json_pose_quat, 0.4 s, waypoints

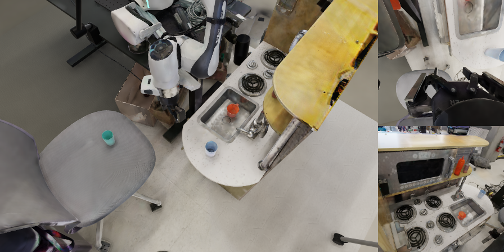R 430 -355 90, 6 0 -100, 99 -13 6, 79. Camera 802 -668 934, -30 34 -89, 74 67 0
{"arm": {"position": [0.430, -0.355, 0.090], "rotation": [0.021, 0.750, 0.661, 0.022], "gripper": 0.079}}

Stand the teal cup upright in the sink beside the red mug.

{"arm": {"position": [0.322, -0.470, 0.048], "rotation": [0.078, 0.763, 0.638, -0.072], "gripper": 0.080}}
